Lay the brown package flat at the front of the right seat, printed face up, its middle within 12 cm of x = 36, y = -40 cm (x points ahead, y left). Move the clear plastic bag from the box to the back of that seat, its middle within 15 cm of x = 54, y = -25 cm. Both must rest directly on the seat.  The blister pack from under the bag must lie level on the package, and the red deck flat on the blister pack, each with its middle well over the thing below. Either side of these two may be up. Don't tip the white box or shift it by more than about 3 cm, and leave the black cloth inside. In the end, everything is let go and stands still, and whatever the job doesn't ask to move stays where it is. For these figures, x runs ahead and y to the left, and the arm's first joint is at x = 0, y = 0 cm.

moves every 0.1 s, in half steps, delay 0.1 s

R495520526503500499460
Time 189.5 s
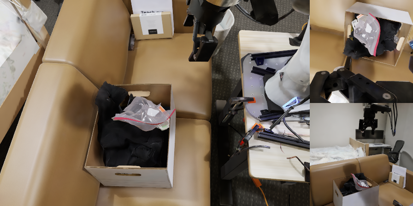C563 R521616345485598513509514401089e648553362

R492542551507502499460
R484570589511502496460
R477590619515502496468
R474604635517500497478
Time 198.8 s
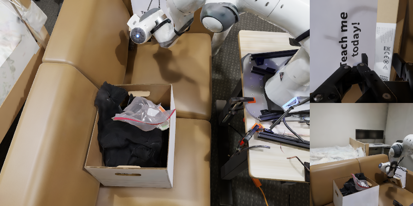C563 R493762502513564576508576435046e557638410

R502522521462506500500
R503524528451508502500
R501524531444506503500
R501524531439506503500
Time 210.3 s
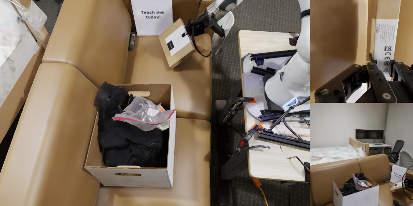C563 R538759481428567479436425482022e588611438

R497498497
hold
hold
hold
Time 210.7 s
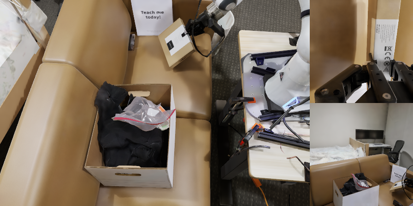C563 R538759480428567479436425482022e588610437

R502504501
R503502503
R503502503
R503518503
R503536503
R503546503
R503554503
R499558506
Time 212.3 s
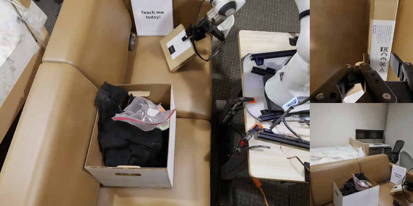C563 R542769480429567479435426483048e588619440

R532588517502496501512
R528590515
R525590513
R531580514
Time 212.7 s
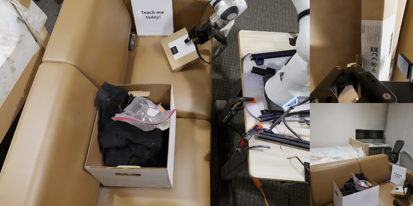C563 R547778482429568480434427483061e591627442

R539568516
R549548518
R557532519498494504500
R543522513498494504500
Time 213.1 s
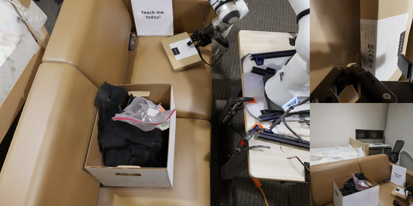C563 R552784484429568481434427483061e593633443

R528518506498494504500
R512520497499494502500
R506522492497492501500
R503524488498492499500
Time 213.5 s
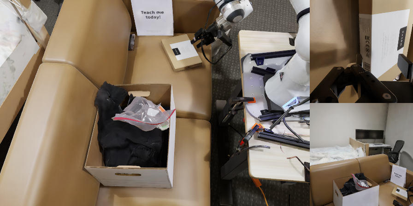C563 R555784487428567482435426483061e595634444

R503524488498492499500
R504522491
R502518495
R503510499
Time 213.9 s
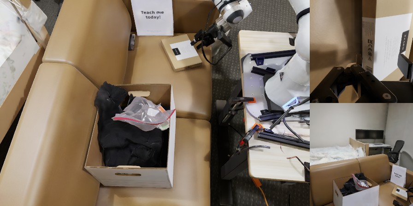C563 R556786485429567479436426481061e595636444

R501504503
R503498503
R503496503
R502494501
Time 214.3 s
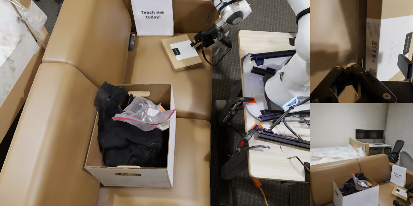C563 R556787485429567479436426481061e595637444

R500496500
R501496498
R498496499
R504462500
R508428501
R508378497501500498482
R505336489502498496482
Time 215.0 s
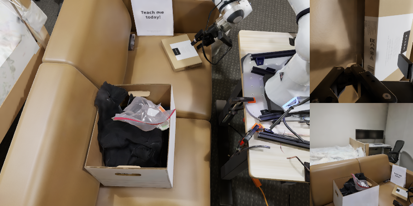C563 R556783487429567479436426480058e595631444

R484314467509492491485
R465306442514484484494
R448312417520480480500
R442322405525476474500
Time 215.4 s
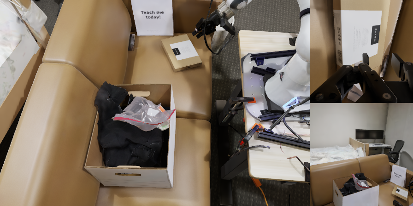C563 R552758486432570478436428473042e591611438

R443330399528474473500
R449334400528474471500
R455334405529476474500
R458334408529476474500
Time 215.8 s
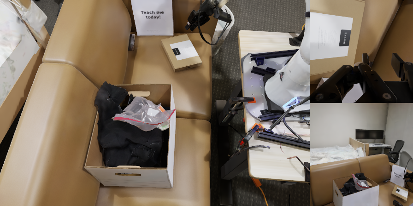C563 R540736474444580479433441455042e585587422

R458340404529476474500
R455346396531476475500
R453362382533474476500
R452376368533474476500
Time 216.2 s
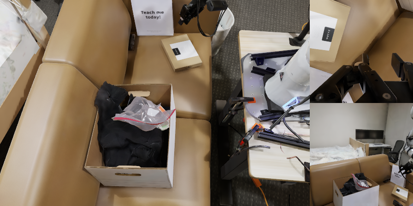C563 R529715461457589483435456438042e586570402

R454398354533474476500
R458416347535474476500
R461440339534474478500
R462458338533474480500
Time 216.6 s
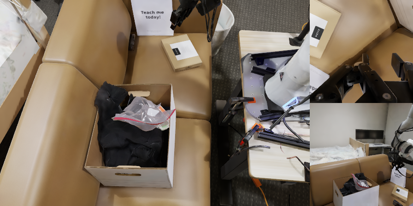C563 R520704439472596491441475423042e591560385

R465476337532474484500
R466490337531476485500
R466498339530476487500
R463502340527478488500
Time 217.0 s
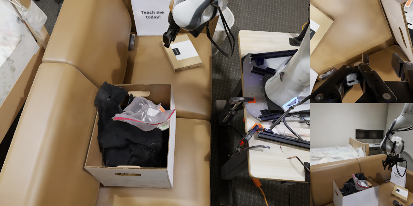C563 R514703414485599502451494413042e593557374

R458504340527478488500
R454504341526476490500
R454510341526476487500
R449514343525476485500
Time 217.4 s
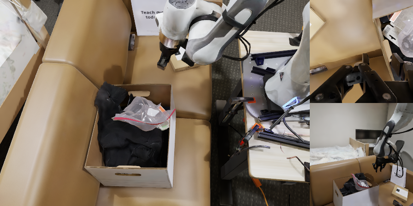C563 R509704388491599514463509408042e592558364

R442516344525476483500
R436518346526476481500
R433520344528476482500
R432522340528474482500
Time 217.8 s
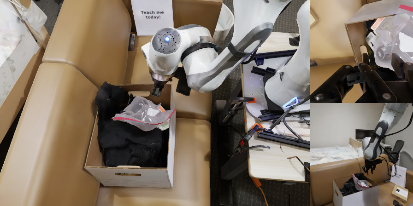C563 R503706365498597524476523406042e588562352

R433524342528476482500
R436526346525476483500
R442524372522480486500
R449522395517484488500
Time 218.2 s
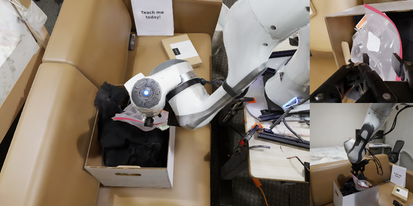C563 R497708343503593536490536407042e583569340

R464518435510490492500
R474512462506494496500
R484508477
R492504483
